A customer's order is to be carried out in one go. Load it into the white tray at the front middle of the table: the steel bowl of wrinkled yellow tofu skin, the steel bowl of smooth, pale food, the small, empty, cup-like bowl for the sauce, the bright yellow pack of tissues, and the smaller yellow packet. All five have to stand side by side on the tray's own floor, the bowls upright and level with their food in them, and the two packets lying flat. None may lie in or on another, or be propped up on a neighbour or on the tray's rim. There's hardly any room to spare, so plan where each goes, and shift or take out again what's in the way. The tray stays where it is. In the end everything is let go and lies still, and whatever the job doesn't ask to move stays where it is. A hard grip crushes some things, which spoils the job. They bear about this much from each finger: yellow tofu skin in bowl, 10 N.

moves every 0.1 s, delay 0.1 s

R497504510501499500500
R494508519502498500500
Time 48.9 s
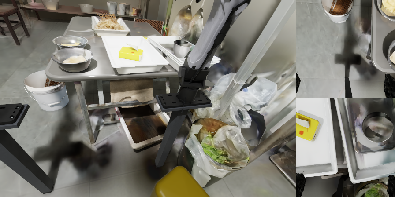C540 R538509420488588545597501524094 L365510371487590542595499530094

R490513532503497499500
R487515541505496499500
R487512541506495499500
R488509544509496499500
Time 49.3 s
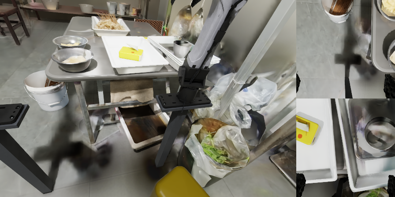C540 R535514428487589544596501527094 L365510371487590542595499530094

R487506547510496499500
R485506549511495499500
R485508551511494499500
R485508551511494499500
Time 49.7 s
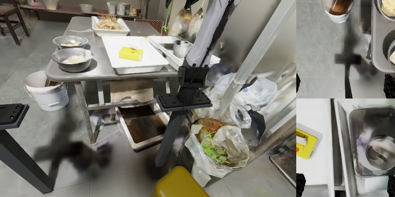C540 R532518438485587547595500530094 L365510371487590542595499530094

R485509550510494499500
R484511549510493499500
R483510549510493499500
R483508549511493500500
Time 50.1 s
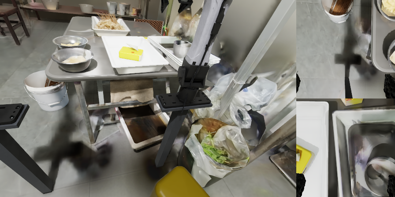C540 R528525453484585551594497535094 L365510371487590542595499530094

R482508550511493500500
R481506551511493500500
R480502551512493501500
R479501552512492501500
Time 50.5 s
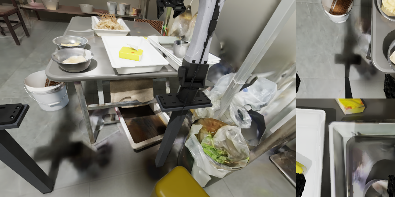C540 R526533463483584552592495538094 L365510371487590542595499530094

R479501551513492502500
R478502551512492502500
R477505549511491502500
R476504550511491502500
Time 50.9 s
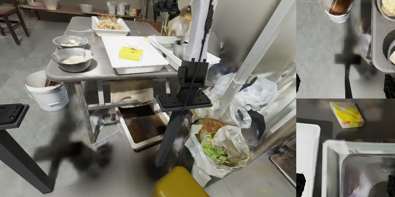C540 R522540478481581556590492542094 L365510371487590542595499530094

R476505549511491503500
R476507548511491503500
R475508547511491503500
R475509546511491503500
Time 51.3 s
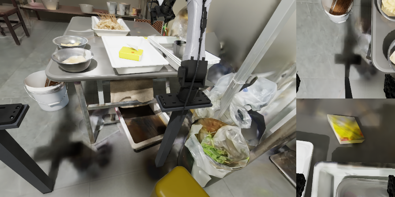C540 R518547491478578559588490546094 L365510371487590542595499530094

R475510545511491503500
R475511545511490503500
R476512544510491503500
R476514543510491503500
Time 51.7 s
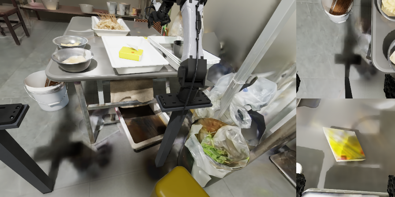C540 R515554501475575561586488549094 L365510371487590542595499530094

R477515539509491503500
R478514534509491503500
R480513528508491503500
R482510522508492503500
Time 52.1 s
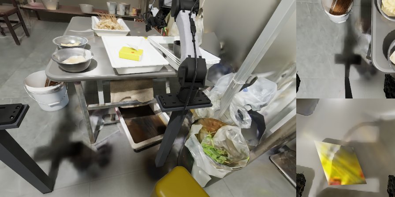C540 R511563513471572563584486553094 L365510371487590542595499530094

R483506519507493503500
R485499515507494503500
R487498512506495503500
R488500507505495502500
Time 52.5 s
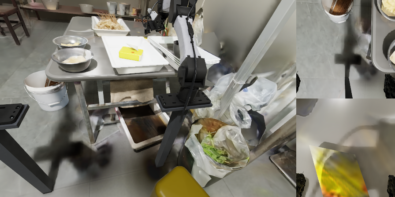C540 R510568517469571564582486555094 L365510371487590542595499530094

R488502507504495502500
R489506505503495502500
R489510504502495502500
R489511504502496502500
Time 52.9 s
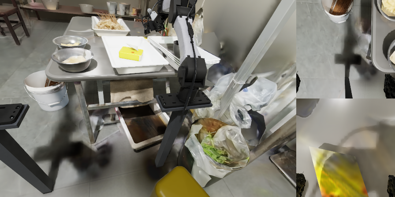C540 R509568517469570564581485556094 L365510371487590542595499530094

R490511504501496502500
R490511503501496502500
R490509503501496502500
R490505503502496502500
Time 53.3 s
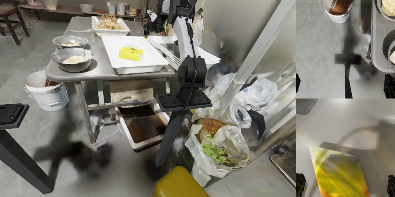C540 R509570517468570564581486556094 L365510371487590542595499530094

R490503503502496502500
R490503503502496502500
R491503503502497502500
R493501503502498501500
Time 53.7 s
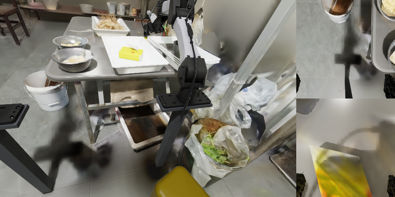C540 R508572517467570563580486558094 L365510371487590542595499530094

R494496502
R496494502
R499495502
R501496501
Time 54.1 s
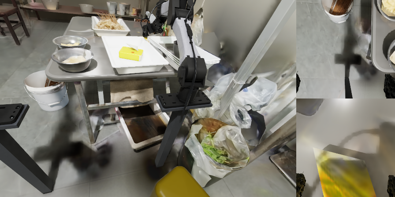C540 R506572518465569563579486559094 L365510371487590542595499530094

R502496501
R502497501
R502497501
R502497501
R502498500
R502499500
hold
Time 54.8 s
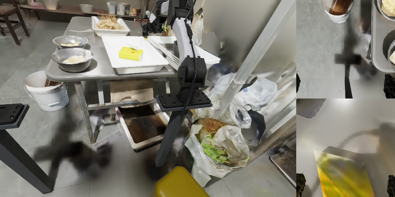C540 R506571518465569564579486559094 L365510371487590542595499530094

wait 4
R499507503
R496513505
R495516506
R496524505
R496525503
R497522503
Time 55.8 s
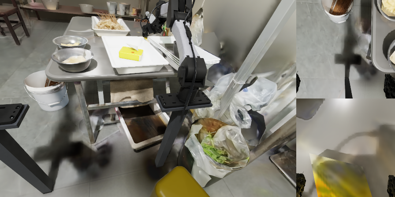C540 R506573520465568564579485559094 L365510371487590542595499530094

R497516502
R496513503
R496513503
R496513503
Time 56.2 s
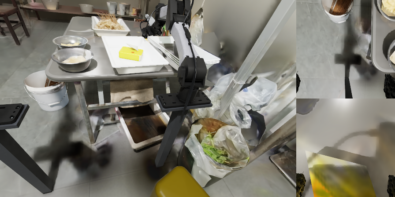C540 R506577521465568564579486559094 L365510371487590542595499530094

R496515502
R496515502
R496513502
R496510502
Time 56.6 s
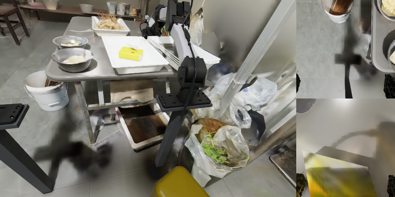C540 R506579521465568564579486559094 L365510371487590542595499530094

R497509501
R497508500
R497509500
R497509500
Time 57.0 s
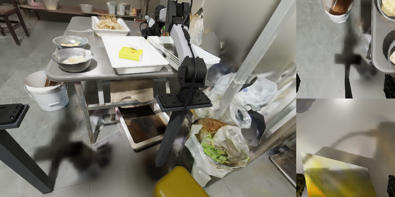C540 R506579521465568564579486559094 L365510371487590542595499530094

R497509500
R497507500
R498503500
R500498501
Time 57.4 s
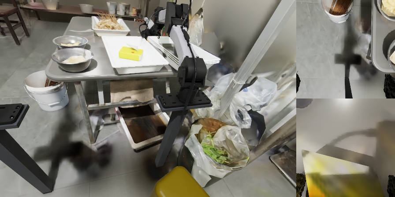C540 R505581521465569563579486560094 L365510371487590542595499530094

R502496501
R502496501
R502497501
R502497500
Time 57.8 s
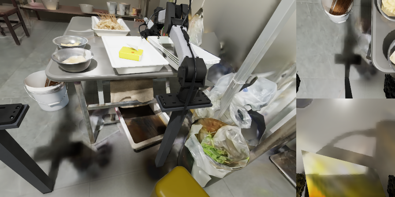C540 R504582521465569563579485559094 L365510371487590542595499530094

R501497500
R501497500
R501497500
R501497500
R501497500500500501495
R501498500500500501495
R501498500500500501493
R501498500500500501493
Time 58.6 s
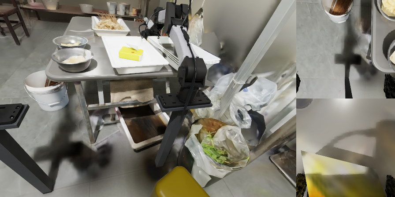C540 R504582521465569564579486559089 L365510371487590542595499530094

R500498500500500501493
R500498500500500501493
R499498499500499501493
R499498499500499500493
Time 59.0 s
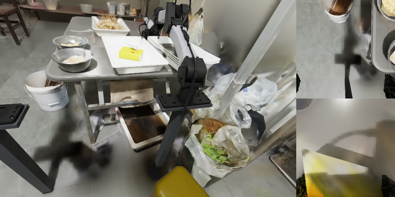C540 R504582521465569564580486559080 L365510371487590542595499530094

R499498499500499500493
R498498499500499500493
R499498499500499500493
R499499499500499500493
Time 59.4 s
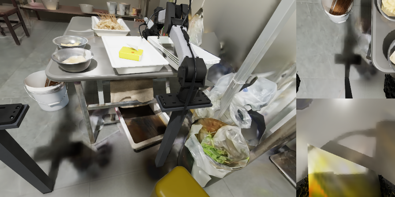C540 R504582521465569564580486559071 L365510371487590542595499530094

R499499499500499500493
R499499499500499500493
R499499499500499500493
R499499499500499500495
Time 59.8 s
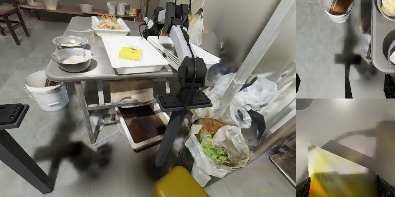C540 R504582521465569564580486559064 L365510371487590542595499530094

R499499499500500500495
R500499499500500500506
hold
hold
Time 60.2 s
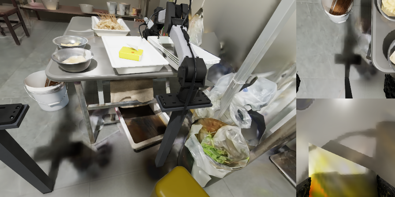C540 R504582521465568564580486559064 L365510371487590542595499530094

hold
R499478503503500501500
R499456507507500501500
R499435509511500502500
R498415511515500502500
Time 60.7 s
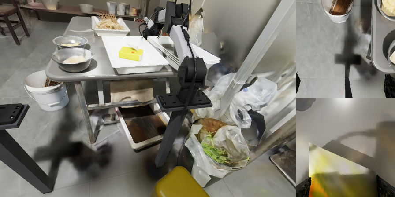C540 R504580521464568564580486559064 L365510371487590542595499530094

R498424511514500502500
R499434507512500502500
R500449503508500501500
R501449499507500501500
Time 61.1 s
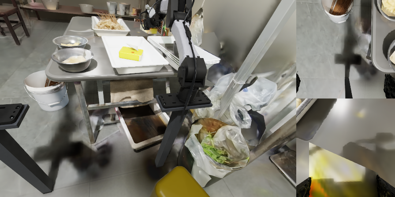C540 R504561524463560571580481557064 L365510371487590542595499530094

R501442497507501501500
R498431486506505501500
R495424476504509500500
R494437466501511500500
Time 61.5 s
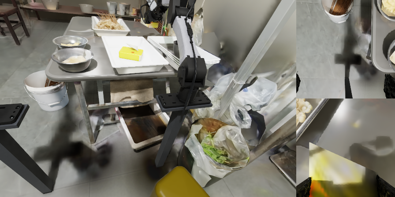C540 R504552522463558573580480557063 L365510371487590542595499530094

R488457461499512499500
R488483460496512499500
R490501464495513499500
R493506468495514499500
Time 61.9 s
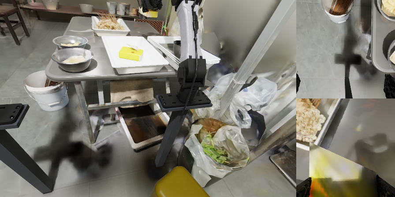C540 R499535507467560573583481553063 L365510371487590542595499530094

R495501470497514499500
R493494471499514499500
R491492470500514500500
R491493471500514500500
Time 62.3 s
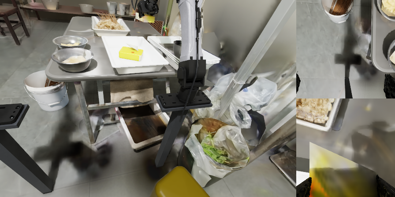C540 R495541493474568569586484548063 L365510371487590542595499530094

R491500471499515499500
R491507472499515499500
R492510474498515499500
R494518482497514498500
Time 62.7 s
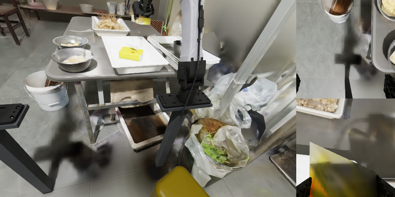C540 R490544480480572566589486542063 L365510371487590542595499530094

R496524490497514497500
R501523495497513497500
R504531498495512495500
R505536501493511494500
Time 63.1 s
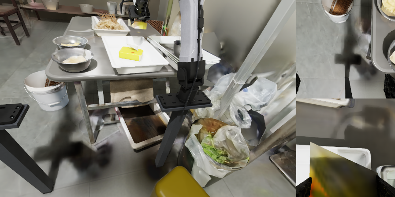C540 R486548475484574565592487537063 L365510371487590542595499530094

R505536501493509494500
R506541499492507493500
R506535499493506493500
R506532499494505493500
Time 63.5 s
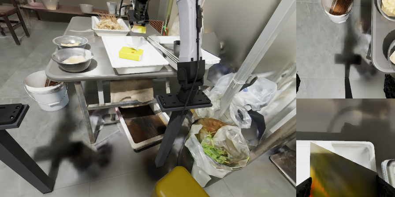C540 R487553475488577562594488533063 L365510371487590542595499530094

R506534498494505492500
R507534497494505492500
R507534497494505492500
R507534496493505492500
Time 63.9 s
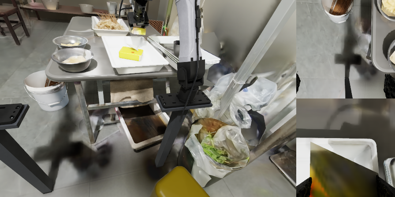C540 R487556475489579561594487533063 L365510371487590542595499530094

R508536496493504492500
R508536495493504492500
R507532496494504492500
R507529497495504493500
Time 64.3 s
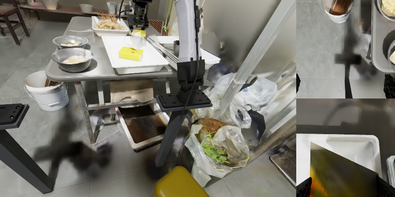C540 R487559474490580559594487533063 L365510371487590542595499530094

R507527497495504493500
R507526497495504493500
R506526497495504493500
R506526497495504493500
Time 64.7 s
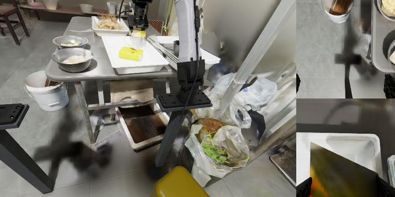C540 R487560474491580559594487532063 L365510371487590542595499530094

R506522497496503494500
R504511499498503496500
R503500501
R501496502
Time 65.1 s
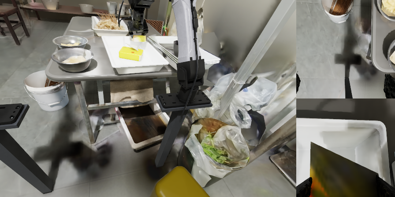C540 R489567473497584555594483531063 L365510371487590542595499530094

R499496502
R498496502
R498497502
R498496502
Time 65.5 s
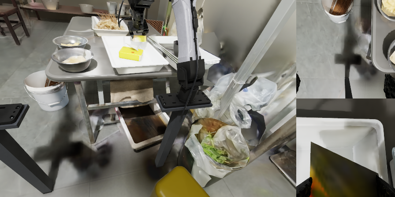C540 R489567473499583555594482530062 L365510371487590542595499530094

R498497502
R498497502
R499499501
hold
hold
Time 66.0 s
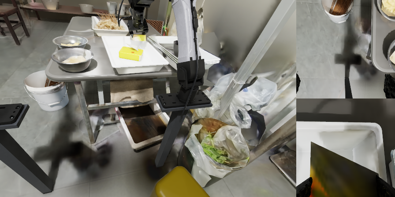C540 R489566473498583556594482529062 L365510371487590542595499530094

hold
R501510500499498502500
R502518500499496504500
R502521500499496504500
R500524500499496503500
R500519503501497503500
R501518505501497503500
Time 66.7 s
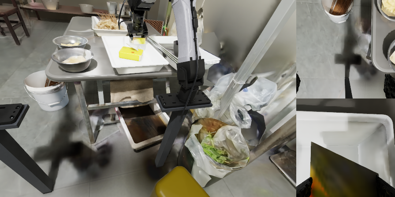C540 R488570472496584554594484531062 L365510371487590542595499530094

R502516503501497502500
R502515504501497502500
R502515503
R503515503
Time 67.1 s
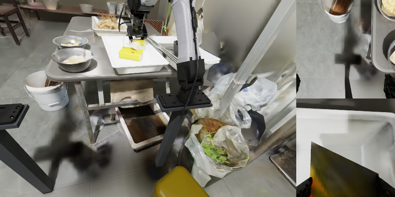C540 R488573472495583555594485532062 L365510371487590542595499530094

R503516502
R503515502
R503514502
R504513502
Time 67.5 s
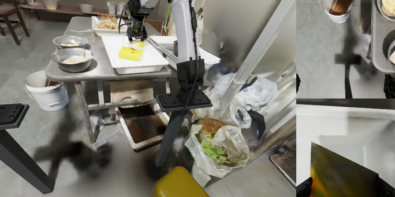C540 R488575472494583555594485532062 L365510371487590542595499530094

R504511502
R504510502
R504509502
R504509501
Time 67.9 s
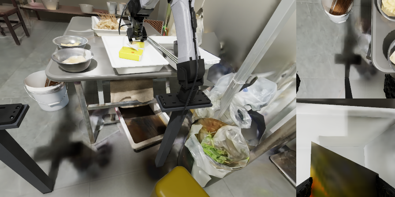C540 R488576472494583555594485532062 L365510371487590542595499530094

R504510501
R504508501
R501504502
hold
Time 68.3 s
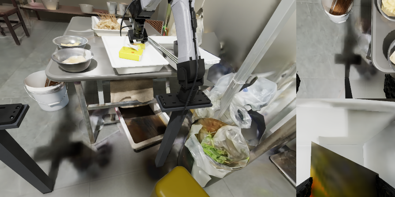C540 R489578473494583555593486533062 L365510371487590542595499530094

hold
hold
hold
hold
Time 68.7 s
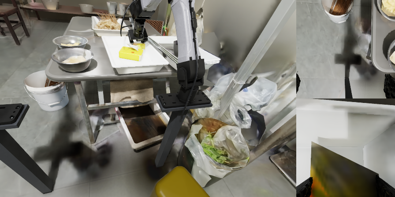C540 R489578473493583556593486534062 L365510371487590542595499530094

R500501499499501499520
R500501499499501499520
R500501499499501500511
hold
